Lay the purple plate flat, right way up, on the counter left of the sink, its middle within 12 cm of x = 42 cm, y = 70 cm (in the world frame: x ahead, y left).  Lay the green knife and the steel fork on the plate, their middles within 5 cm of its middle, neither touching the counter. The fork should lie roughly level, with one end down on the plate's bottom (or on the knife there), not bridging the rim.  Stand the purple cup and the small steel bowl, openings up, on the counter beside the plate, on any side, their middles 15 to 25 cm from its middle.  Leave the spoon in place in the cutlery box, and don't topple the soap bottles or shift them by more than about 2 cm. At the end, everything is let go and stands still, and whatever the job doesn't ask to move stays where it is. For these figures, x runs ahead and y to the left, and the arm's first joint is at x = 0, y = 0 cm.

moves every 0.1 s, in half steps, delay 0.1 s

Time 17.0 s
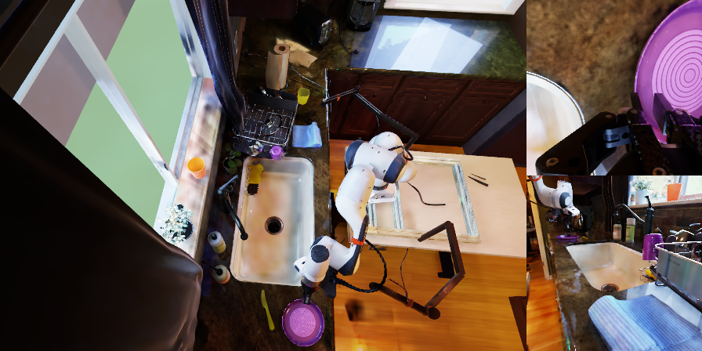C562 R548841280496593464475465410021e605727389

R407486473491560459509
R393510456489566455505
R383526446488568453509
R379536439487568452500
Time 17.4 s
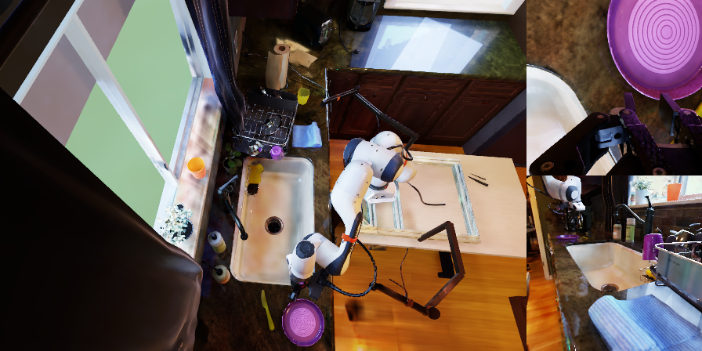C562 R535837280502593464443471423031e602730389

R378538434485568453509
R377536430485568453505
R387532432487562457507
R395530435486558460500
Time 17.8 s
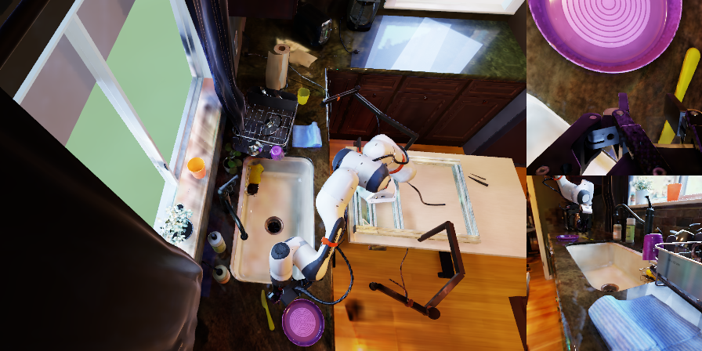C562 R519839276508591459416484448040e594743385

R413528442488546467500
R427526451489538474500
R448524461489524483500
R467520468492516489500
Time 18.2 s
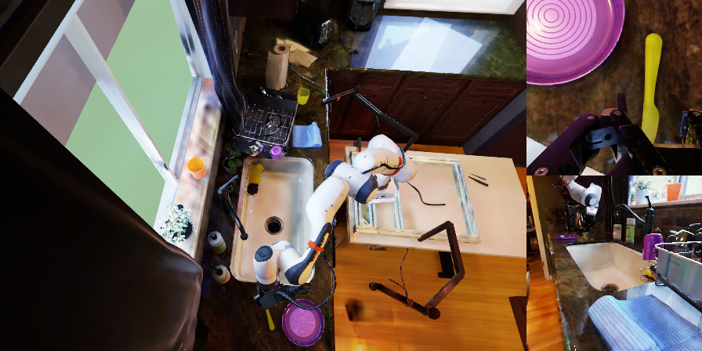C562 R510841271511589455406494465043e589755380

R478518477492510491500
R483516483492508494500
R485516487493506496500
R486516491493506496500
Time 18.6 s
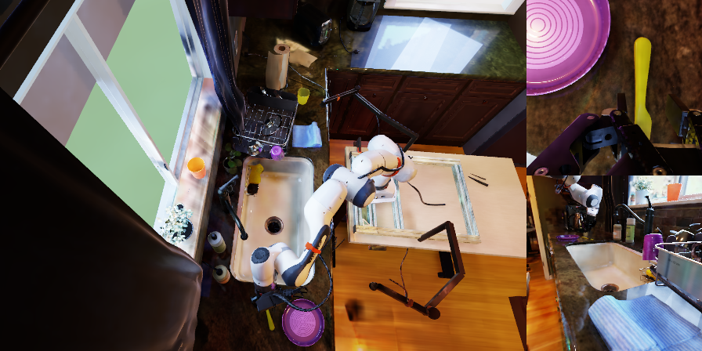C562 R509841269512588454406495467043e589760379

R487514493494504497500
R489510494
R493502496
R496498496
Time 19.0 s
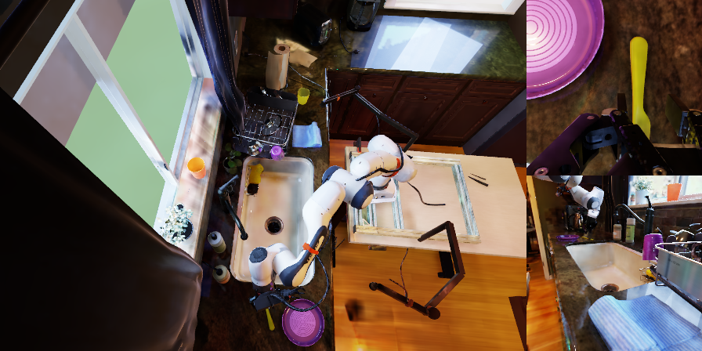C562 R507844269512587452405496470043e588762378

R500494497
R501496499
R501498501
R503500503
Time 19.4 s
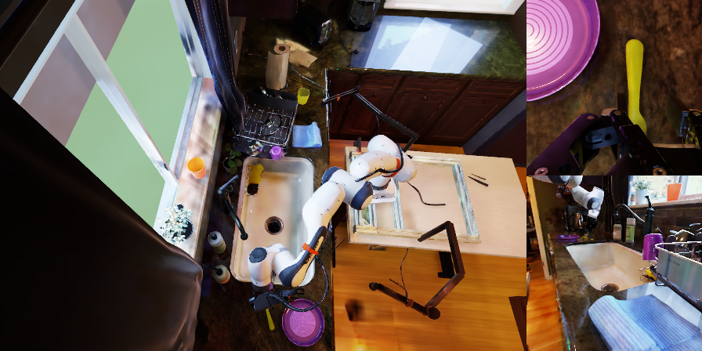C562 R507843268512587451405496470043e588763378

R501500504
R501500504
R501500504
R501500504
R501500504
R501500504
R501500504
R501500504
R501500504
R501500504
hold
R503506500501502499500
R504510496503502500500
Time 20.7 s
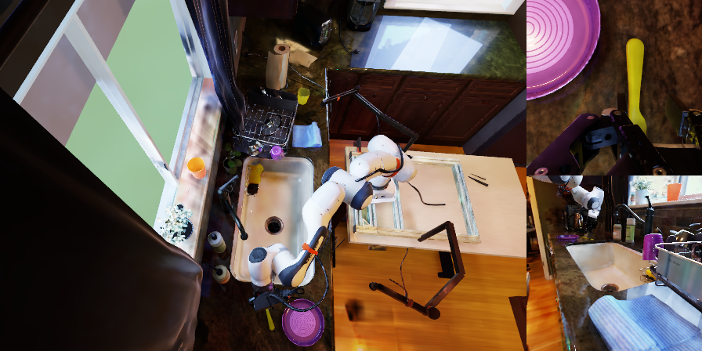C562 R507843268512587451405496469043e588763378

R504510496
R503514492506504500500
R503516489506504500500
R502516487506504503500
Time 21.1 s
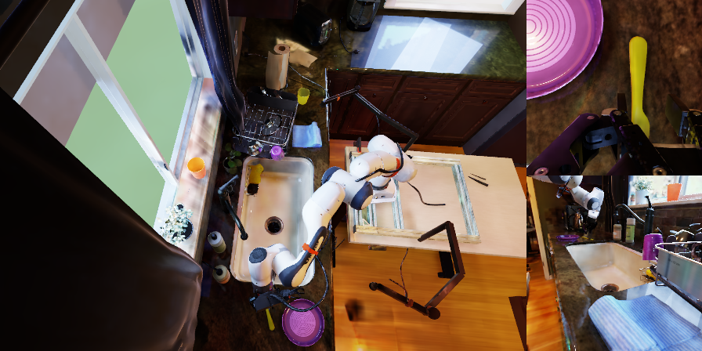C562 R508844268513587453405497469043e588763378

R500518483506506503500
R497520483506506503500
R495518483506506503500
R492520483507508504500
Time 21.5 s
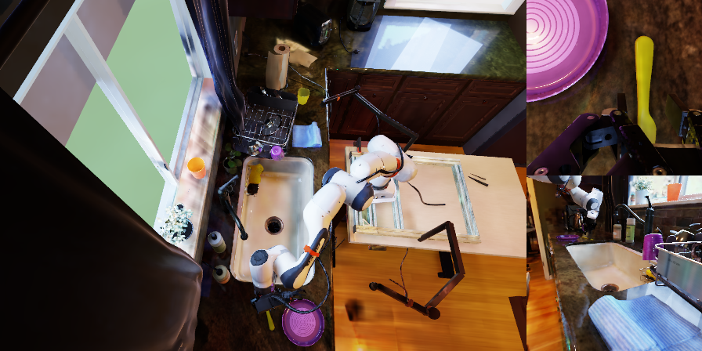C562 R509846268513588454405498469043e589764377

R490522481507508504500
R490520481507506504500
R490520481506506506500
R490522481506506506500
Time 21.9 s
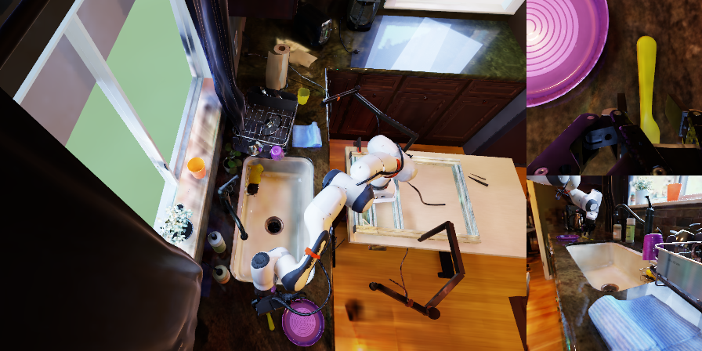C562 R510848267512589455405498470043e589766376

R489520483506506506500
R489520483506506506500
R488520481504506504500
R489518483504506504500
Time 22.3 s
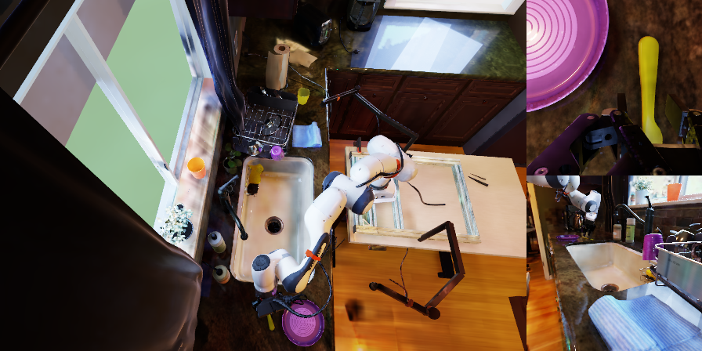C562 R510850266512589456404498470043e589768375

R488522484504504504500
R489524486504504504500
R489524486504504504500
R489526489503506506500
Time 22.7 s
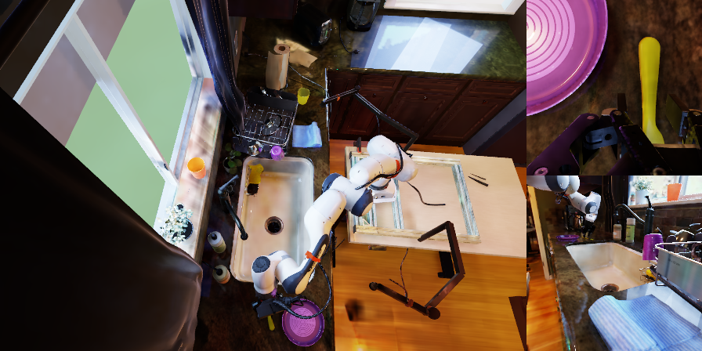C562 R510853265512589456405498470043e589771374

R489526489503506506500
R487522490503506506500
R486522488503506506500
R485524487501506507500
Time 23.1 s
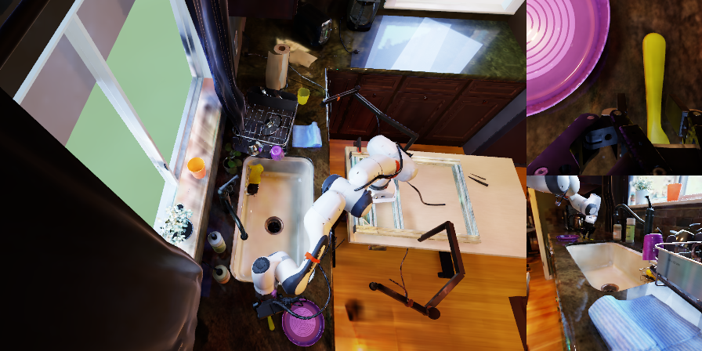C562 R511855265513589456405499470043e589772373

R485524487501506507500
R486528488501504507500
R500500500500500500500
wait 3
R494500494501502504500
R487498487503504506500
R487498487504504507460
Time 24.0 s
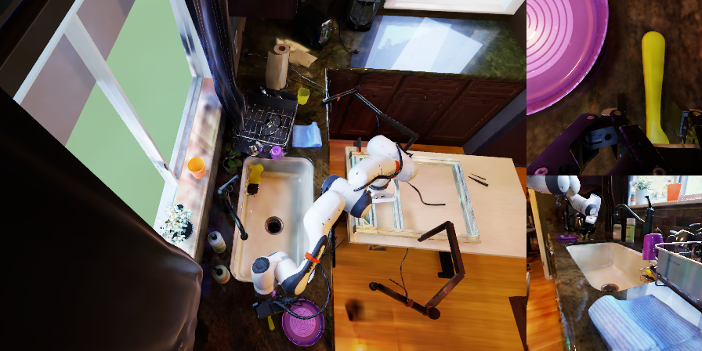C562 R510855265512589456404499470041e589773373

R487498487503506506460
R492502489503506506461
R493506490501504504471
R493506490501504504481
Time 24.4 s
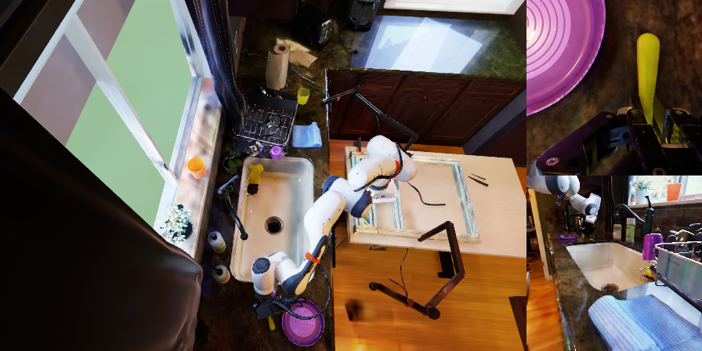C562 R510854265512589456404498471013e590773373

R493506490501504504487
R493506490501504504487
R493506490501504504487
R493506493
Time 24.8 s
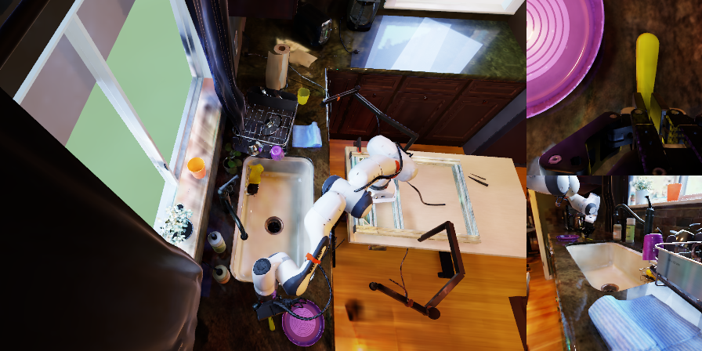C562 R510854264510590457404497472013e590773373

R493506496
R494506500
R496506504
R497492506
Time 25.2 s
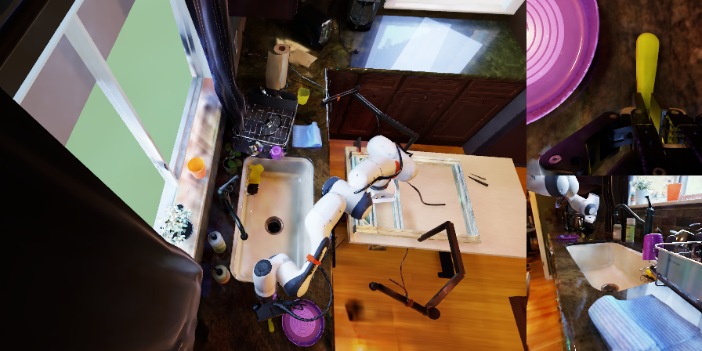C562 R509854263509590457404496473013e590775372

R499476504
R500458506
R503440503
R506432503
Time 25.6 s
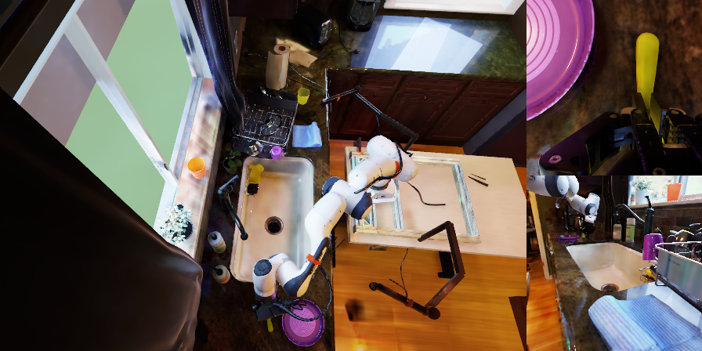C562 R508853263507590456404495473013e590774372

R510432504
R514446509503498494490
R515462510503496494490
R515474513504496496490
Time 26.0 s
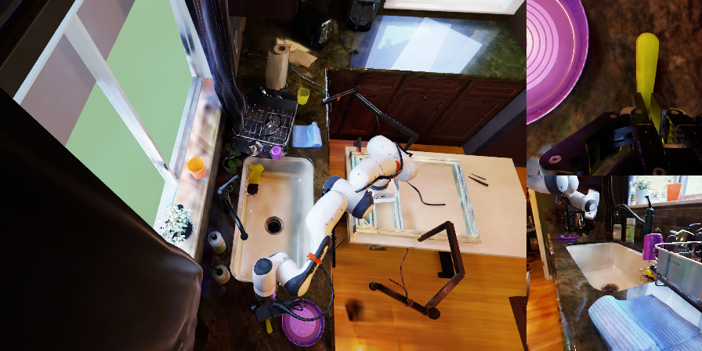C562 R507847262507589456404494474013e590772372

R514478512504496496490
R514480512504496496490
R515480510503496494490
R514480509
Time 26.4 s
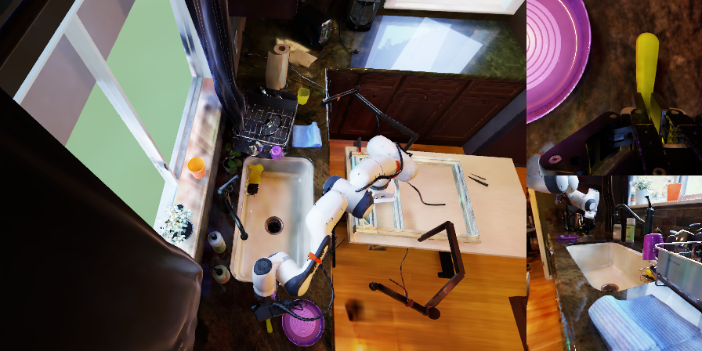C562 R508846262508590456404495473013e590771372

R510484507
R507490507
R506498506
R504504504
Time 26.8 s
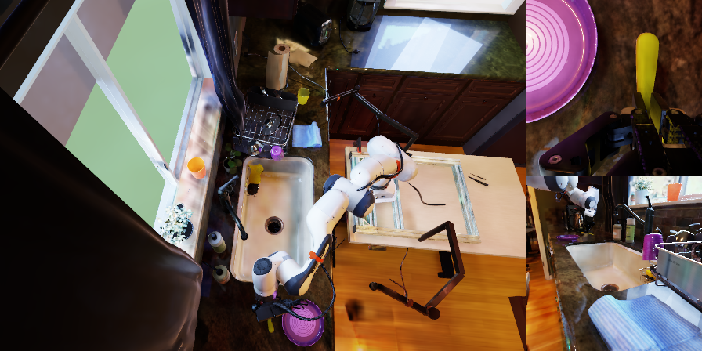C562 R509843263509590457404496472013e591770373

R503506503
hold
hold
R499496496
